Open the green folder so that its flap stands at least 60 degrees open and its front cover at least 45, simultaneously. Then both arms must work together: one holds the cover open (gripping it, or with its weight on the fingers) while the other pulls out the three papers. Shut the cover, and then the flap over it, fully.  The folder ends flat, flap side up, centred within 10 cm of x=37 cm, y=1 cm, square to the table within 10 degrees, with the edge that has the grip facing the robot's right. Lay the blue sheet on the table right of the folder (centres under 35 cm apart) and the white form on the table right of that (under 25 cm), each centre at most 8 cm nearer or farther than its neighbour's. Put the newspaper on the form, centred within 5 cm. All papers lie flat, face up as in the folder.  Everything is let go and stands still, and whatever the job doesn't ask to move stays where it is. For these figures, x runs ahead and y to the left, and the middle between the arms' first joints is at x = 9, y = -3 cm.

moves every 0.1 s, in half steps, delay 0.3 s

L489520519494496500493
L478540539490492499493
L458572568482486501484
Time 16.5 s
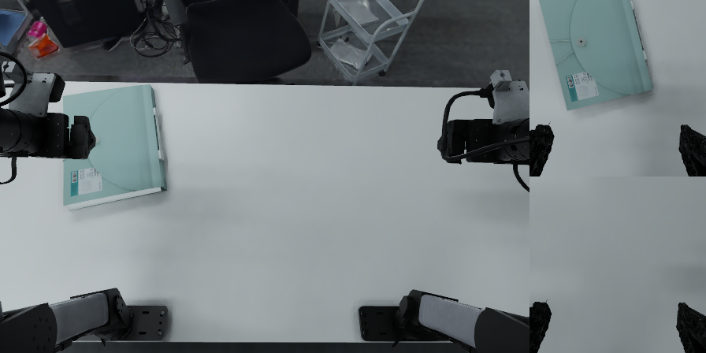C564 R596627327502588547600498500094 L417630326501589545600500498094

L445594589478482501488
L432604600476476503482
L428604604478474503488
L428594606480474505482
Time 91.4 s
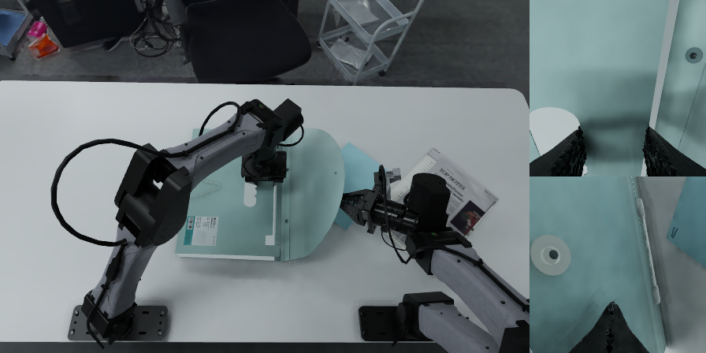C564 R545675320420539545534592480000 L507694336507600496600492497042

R497494514500508498500 L490518507505502510490
R495494514500506496500 L494510506504502504490
R495492514502506496500 L498504506
R497492514502506496500 L500502506504502500516
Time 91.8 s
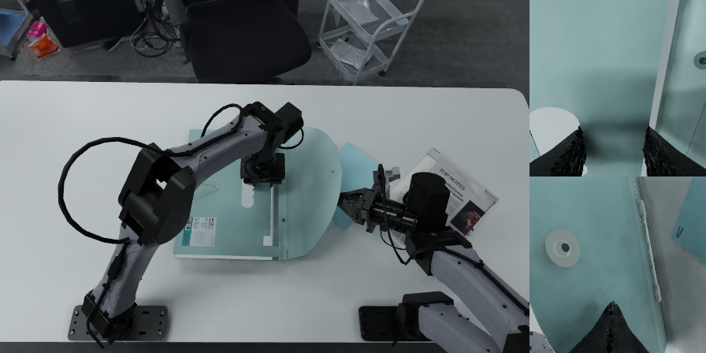C564 R544674320420539545534592480000 L504698337501600497600499499042

R497494512502508498500 L500502504504502500516
R497494512500508498500 L500502506504502500515
R495492512502508498500 L504502500
R495492514502508496500 L506474496
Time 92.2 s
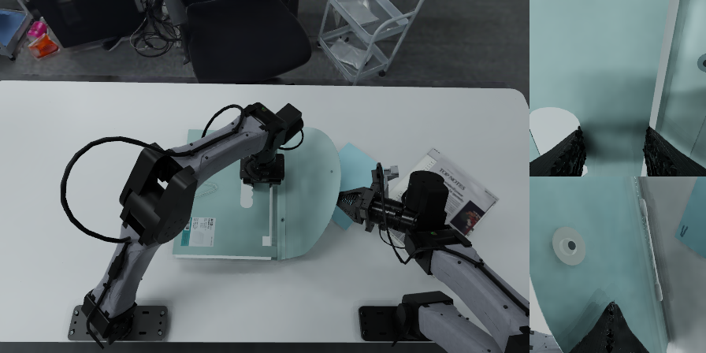C564 R543673320420539545534592480000 L504698337500600498600500499050

R495490514502506496500 L506446494
R497490516502506496500 L494412496
R497490514502506498500 L482384497
R495492514502506498500 L432380490
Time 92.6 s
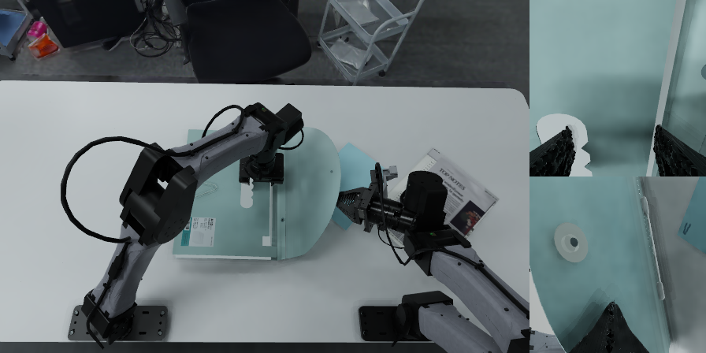C564 R542672320420539545534592480000 L503698338499600500600501498058

R493492514502506498500 L385378485
R475480515502502498500 L341382479496500498507
R457468516502498498500 L323396472496500498507
R425456516500494494500 L324418462496504498510
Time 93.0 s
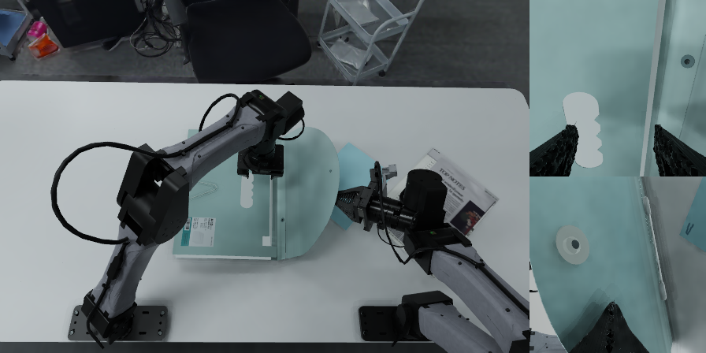C564 R542672320420540545534592480000 L500688339499600500600501497058

R403454518498492492500 L330434458496508498507
R385470519491494483500 L334440458496510496511
R382488523487500475500 L334438460498510496508
R382514525484506465500 L336438458498512496511
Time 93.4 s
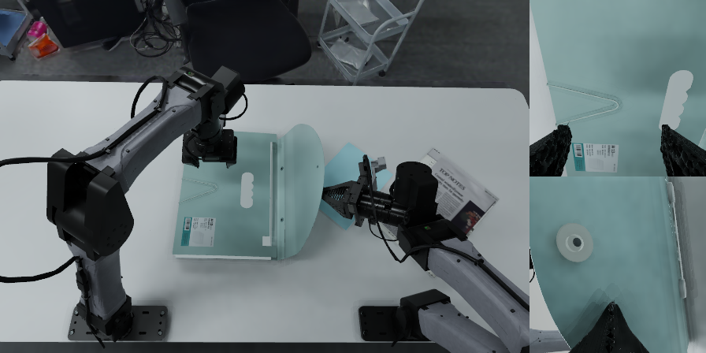C564 R533665320417539539536592485000 L472674338499600500600501501069

R384534527484508459500 L338438455498514496507
R390560526483510451500 L346444453496514496509
R398580524483510447500 L355446452496516496506
R415594521485510447500 L394456456496516496506
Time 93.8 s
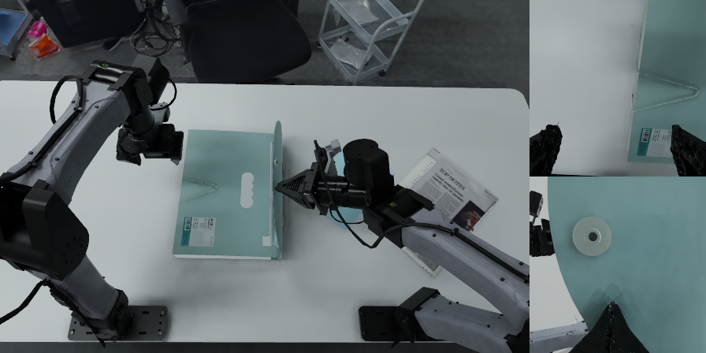C564 R510660320417549526547587486000 L443667336499600500600501503084

R431604518487508449500 L432456466500516496500
R455600515491510455500 L473456478504516496500
R469592512494510462500 L497458486506512494500
R479584509496508466500 L505462488506508494500
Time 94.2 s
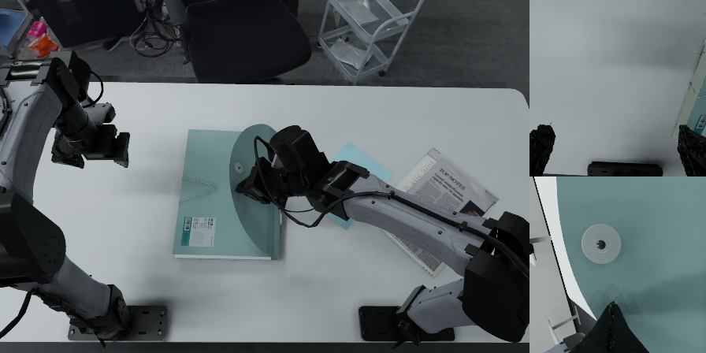C564 R491667322428567518565574482000 L418663331500600497600500503093

R479582511498508470500 L505464488506504494500
R481584509498508474500 L505464490506502494500
R484588507500508474500 L506466492508500494500
R490582505499508478500 L504470492506500496500
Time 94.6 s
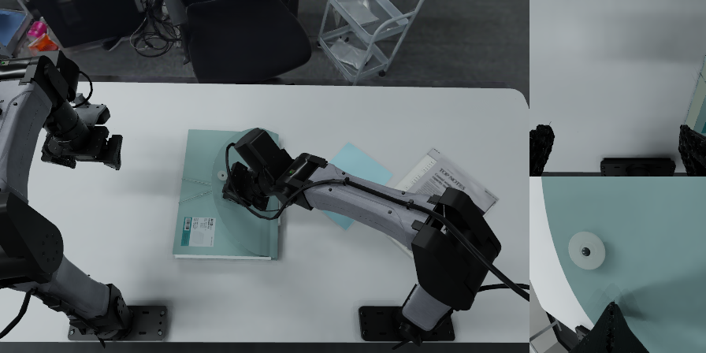C564 R483678323440579514576561479000 L416662330500600496600500497093

R490572507501508480500 L506480492
R496554508503508484500 L508492496
R497538510505508488500 L506502500
R502530508505508490500 L504504502
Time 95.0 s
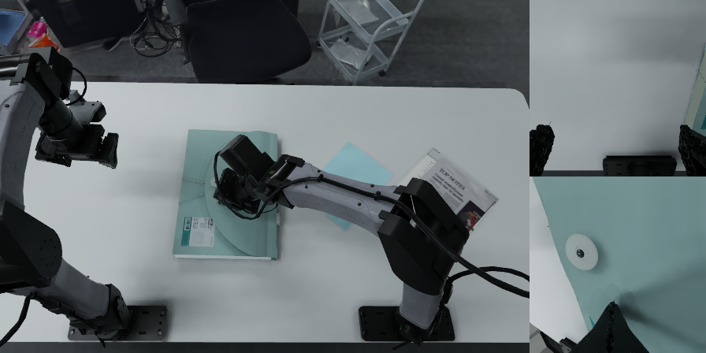C564 R481688323447584511581554478000 L415658329499600499600500496093

R502528506505508490500 L502504502
R502528506505508490500 L502504502
R502528506505508490500 L500504502
R500526506502506492500 L500504502
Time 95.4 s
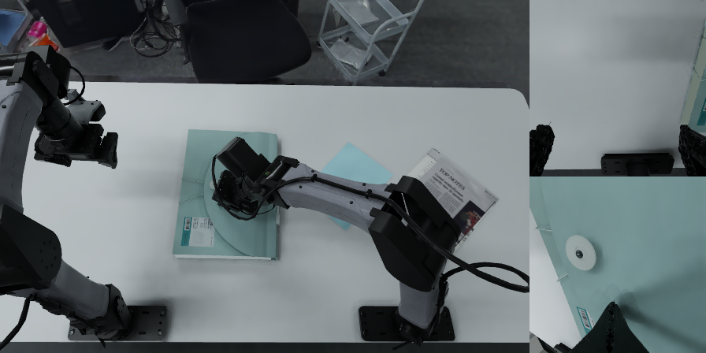C564 R480689323448584511582554478000 L416658329501600499600499496093

R500518506502506494500 L500504502
R500508508 L500504502
R500502504 L500504502
L500504502
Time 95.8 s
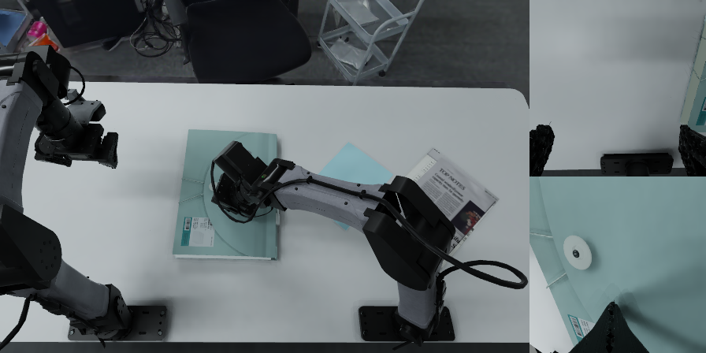C564 R481692323451586513583551477000 L416658329501600499600499496093

hold
hold
hold
R506466500
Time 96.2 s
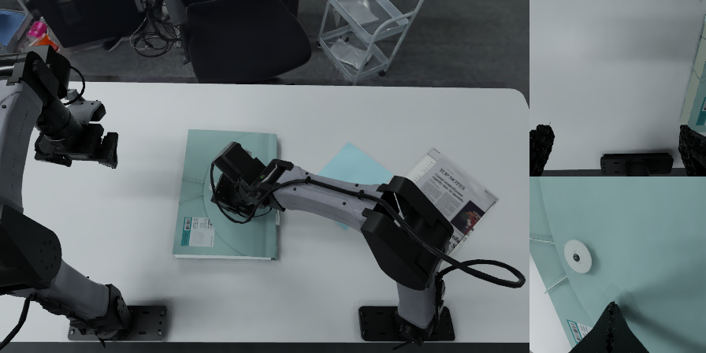C564 R481692323452587514583550476000 L416658329501600499600499496093

R512432497
R542394470500506498522
R573364442498512498522
R605354410498522498540
R625374383496528494532
R638416374491530487540
R641442378487534483532
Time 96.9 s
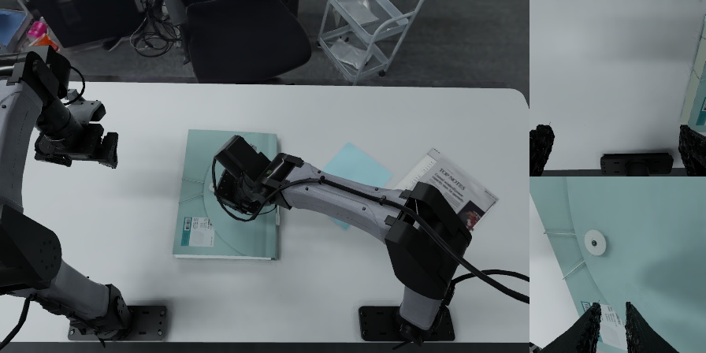C564 R485679321452586518582551474028 L416658329501600499600499496093

R624464405487530483530
R604476428489526483516
R575494456491518485506
R556510473493512486500
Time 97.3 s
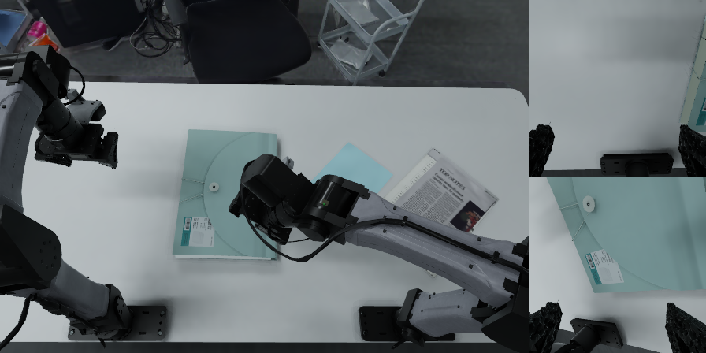C564 R502660301455586524578551463088 L416658329501600499600499496093

R541512482495508490500
R535510484494504492500
R531508484496502494500
R529506484496500494500
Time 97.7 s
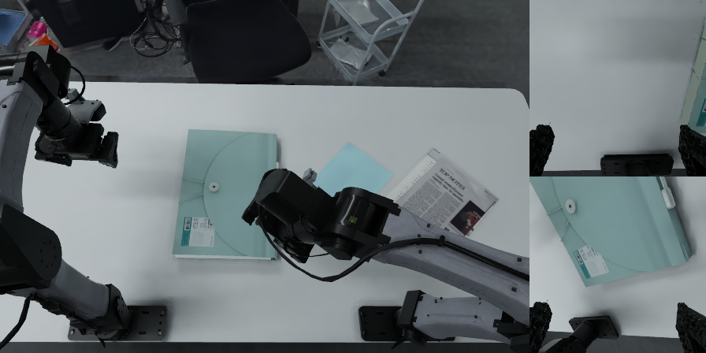C564 R507658298460588525576547456093 L416658329501600499600499496093

R525502485
R515498491
R508500494
hold
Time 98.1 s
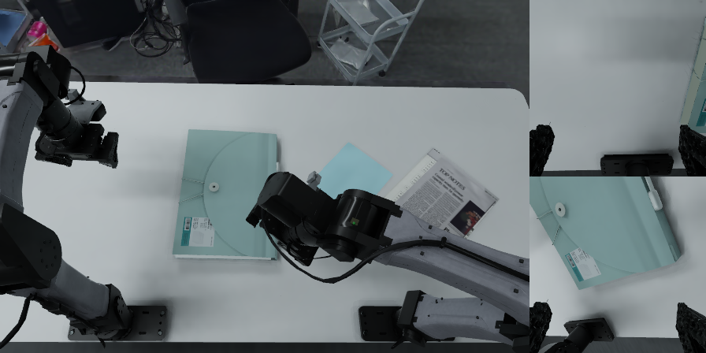C564 R510659297463589524577545454093 L416658329501600499600499496093

hold
hold
hold
hold
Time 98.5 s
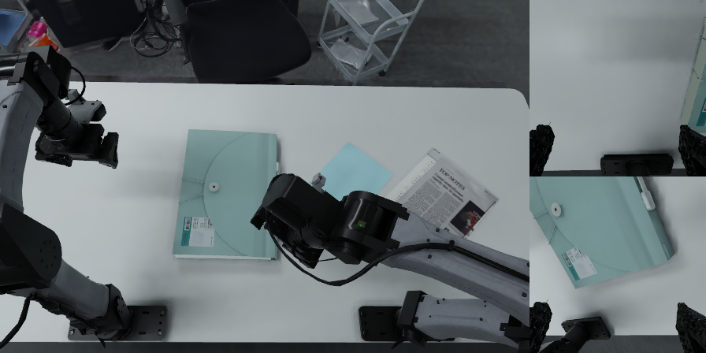C564 R511659296463590524577544454093 L416658329501600499600499496093

hold
hold
hold
hold
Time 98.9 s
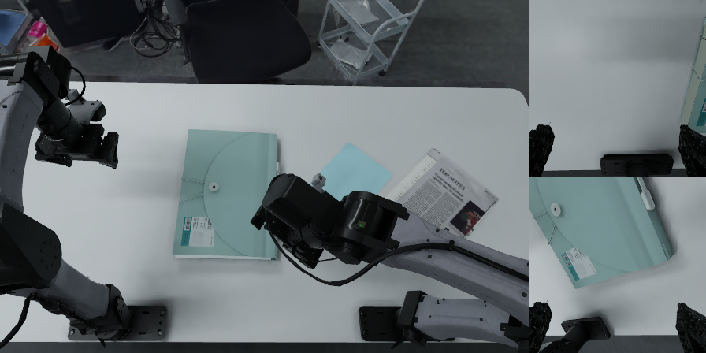C564 R511659296463590524577544454093 L416658329501600499600499496093

hold
hold
hold
hold
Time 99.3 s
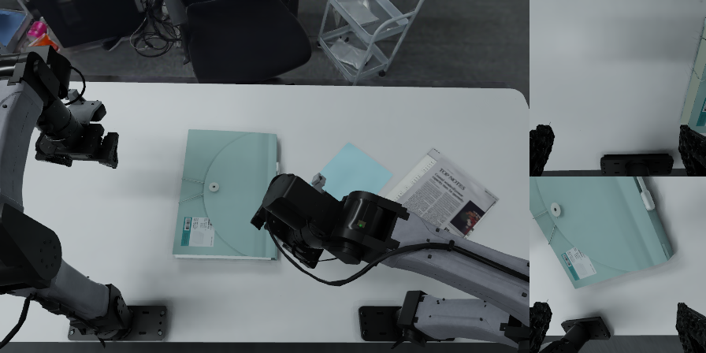C564 R511659296463590524577544454093 L416658329501600499600499496093

hold
hold
hold
hold
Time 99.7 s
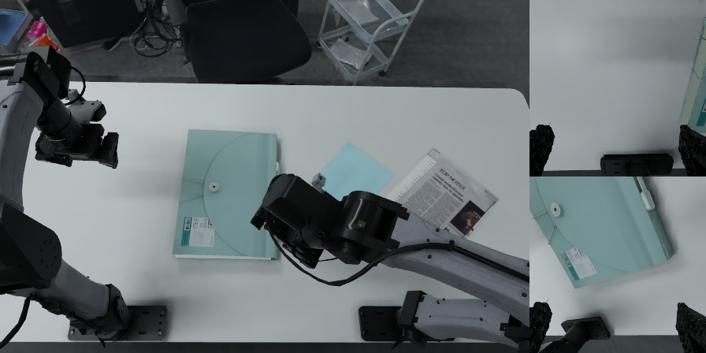C564 R511659296463590524577544454093 L416658329501600499600499496093

done
